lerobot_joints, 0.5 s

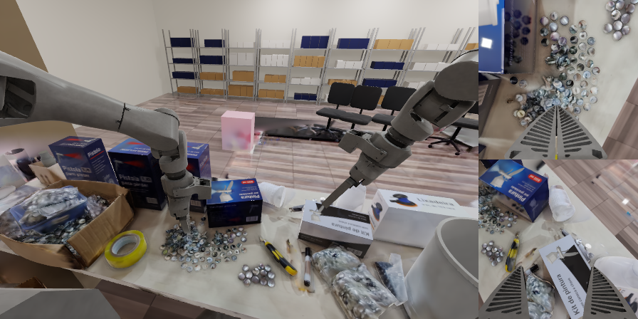R joints 3 -82 -80 -119 80 -76 14, 246 -292 223, 26 22 -94, 64 -77 0, 119. L joints -20 42 126 -106 -55 55 -33, 227 199 77, 1 0 -100, -98 -17 -1, 0. Base. Camera -229 25 635, 86 -1 -51, 0 -100 1
{"right_j1.pos": 3.3, "right_j2.pos": -82.4, "right_j3.pos": -80.2, "right_j4.pos": -118.9, "right_j5.pos": 80.1, "right_j6.pos": -76.1, "right_j7.pos": 14.2, "right_grip.pos": 99, "left_j1.pos": -20.2, "left_j2.pos": 42.2, "left_j3.pos": 126.5, "left_j4.pos": -105.9, "left_j5.pos": -55.4, "left_j6.pos": 55.3, "left_j7.pos": -32.7, "left_grip.pos": 0, "forward.pos": 0.0, "left.pos": 0.0, "turn_left.pos": 0.0}

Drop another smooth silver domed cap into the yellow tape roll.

{"right_j1.pos": 3.3, "right_j2.pos": -82.4, "right_j3.pos": -80.2, "right_j4.pos": -118.9, "right_j5.pos": 80.1, "right_j6.pos": -76.1, "right_j7.pos": 14.2, "right_grip.pos": 99, "left_j1.pos": -17.0, "left_j2.pos": 30.7, "left_j3.pos": 122.4, "left_j4.pos": -100.9, "left_j5.pos": -56.3, "left_j6.pos": 56.2, "left_j7.pos": -33.3, "left_grip.pos": 0, "forward.pos": -0.1, "left.pos": 0.3, "turn_left.pos": 0.0}
